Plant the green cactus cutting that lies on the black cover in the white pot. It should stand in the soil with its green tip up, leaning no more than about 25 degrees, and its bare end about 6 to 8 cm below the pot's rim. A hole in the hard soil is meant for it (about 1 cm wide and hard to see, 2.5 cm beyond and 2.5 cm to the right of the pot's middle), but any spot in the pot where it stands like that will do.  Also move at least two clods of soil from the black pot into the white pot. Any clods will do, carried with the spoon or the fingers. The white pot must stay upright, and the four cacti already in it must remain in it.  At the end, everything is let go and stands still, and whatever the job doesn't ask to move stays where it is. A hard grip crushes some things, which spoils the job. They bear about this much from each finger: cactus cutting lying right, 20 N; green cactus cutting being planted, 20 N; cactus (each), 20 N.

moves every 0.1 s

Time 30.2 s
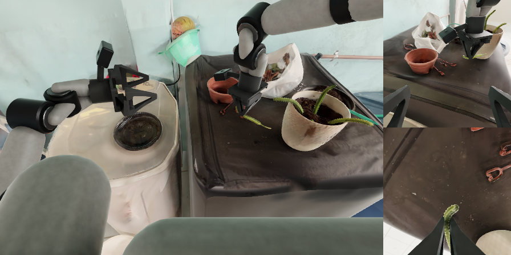C546 R538597359501600498572501569006e563504298 L474569356592514536536500407089e425588252

R501496502
R500496501
R501496502
R500497501
R499498501
R500498501
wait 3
R499482500502498506500
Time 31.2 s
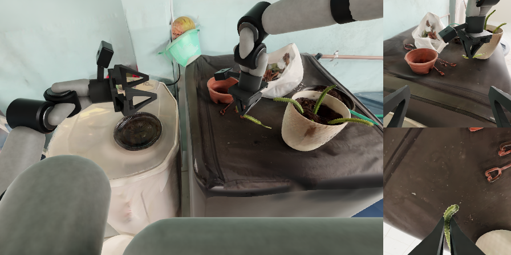C546 R538596359499600498572502570006e565503297 L474569356592514536536500407089e425588252

R499466500505496513500
R502454503508495517500
R505455504509496516500
R504458502508496516500
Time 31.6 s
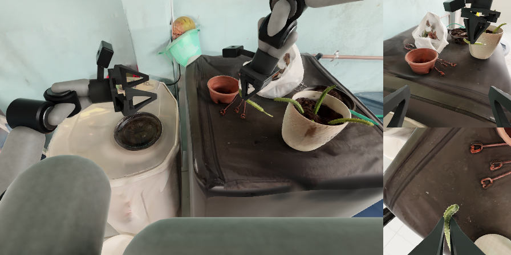C546 R537581360477597507565510575006e575495287 L474569356592514536536500407089e425588252

R501459500507495517500e532489474
R505459501507495517500e532493474
R510462502507496517500
R517468502507497516500
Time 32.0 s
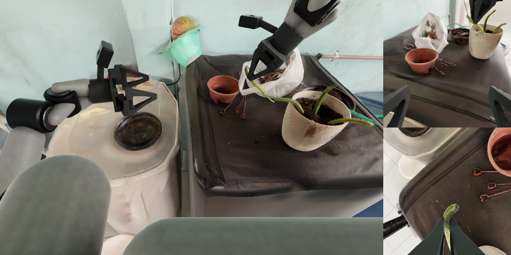C546 R538565360454587514556517581006e586492277 L474569356592514536536500407089e425588252

R519469503507497517500
R527474504507497516500
R534481505507498515500
R528492503504500511500
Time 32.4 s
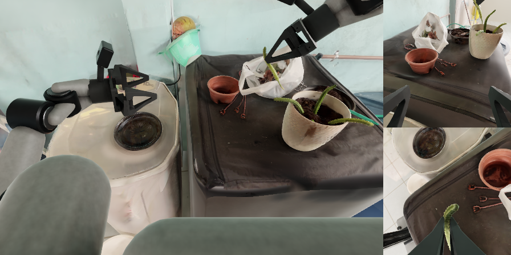C546 R548555362435574520548519586006e595493269 L474569356592514536536500407089e425588252

R529498504502500509500
R532497505503499510500
R538498506504500511500e519515494
R530501504502502507500e515512495
